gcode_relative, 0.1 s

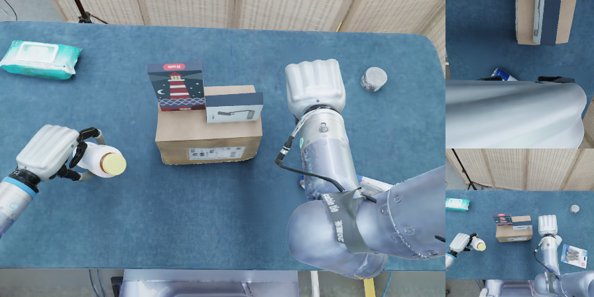R 431 -139 275, 8 5 -100, 99 12 8, 53, tips -11 95 114, -24 141 132, -26 82 77, -42 82 68, -57 81 56. L 379 256 124, 7 -60 -80, 93 -25 27, 56, tips 8 90 120, 24 138 140, 34 77 102, 40 80 69, 56 80 59. Camera 148 7 758, 38 -3 -92, 2 -100 4

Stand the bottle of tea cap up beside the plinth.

T1 G91 G1 X0.0 Y0.0 Z0.0 A0.0 B0.0 C0.0 S59.4
T2 G91 G1 X8.0 Y-2.6 Z1.8 A-3.7 B1.8 C1.2 S9.4
